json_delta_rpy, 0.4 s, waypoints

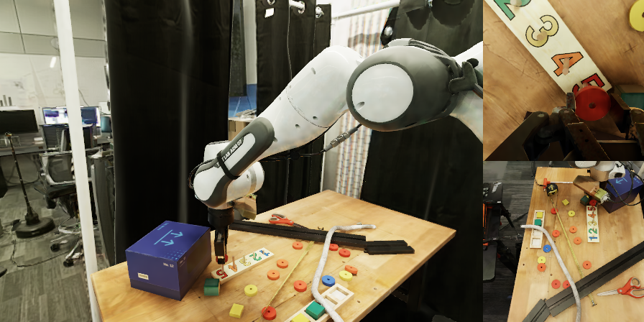R 691 37 70, -1 0 -100, -69 72 1, 36. Camera 143 480 537, 70 -67 -24, -70 -71 -2

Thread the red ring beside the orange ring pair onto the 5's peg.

{"arm": {"position": {"x": -0.8, "y": 0.6, "z": 2.0}, "rotation": {"roll": 0.2, "pitch": -0.2, "yaw": 0.0}, "grip": 0.31}}
